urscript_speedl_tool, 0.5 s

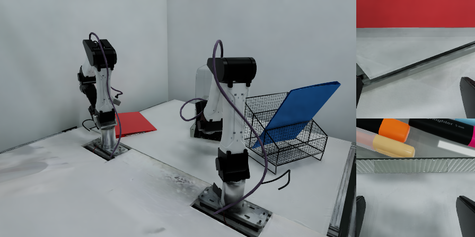R 154 462 954, 33 43 84, 93 -1 -36, 83. L -411 467 1123, 26 96 15, 44 2 -90, 90. Camera 516, 0 37 93, 100 0 0

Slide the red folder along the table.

speedl(in_tool([0.000, 0.000, 0.000, 0.00, 0.00, 0.00]), a=5) # right
rq_move(18) # right
speedl(in_tool([0.030, 0.000, 0.065, -0.01, 0.00, -0.02]), a=5) # left
rq_move(0) # left
